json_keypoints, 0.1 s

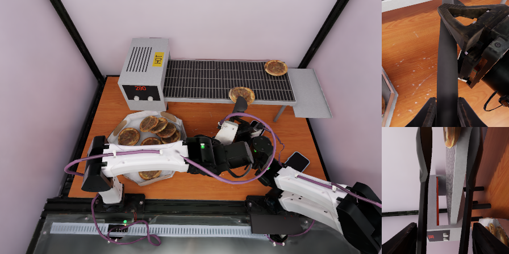R 274 -137 205, 92 39 -6, -7 1 -100, 46. L 162 -93 240, 69 -27 -67, -36 -93 0, 18. Camera -147 1 851, 52 2 -85, 2 -100 -2
{"right": {"points": [164.0, -183.7, 212.4, 276.7, -137.3, 238.0, 271.8, -136.4, 171.8]}, "left": {"points": [79.2, -60.6, 320.4, 155.3, -110.3, 239.9, 168.9, -75.3, 239.9]}}

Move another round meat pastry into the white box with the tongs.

{"right": {"points": [161.7, -185.9, 210.6, 273.9, -140.5, 239.0, 271.0, -139.0, 174.3]}, "left": {"points": [80.2, -66.7, 309.2, 155.3, -114.5, 227.1, 167.6, -84.7, 227.3]}}
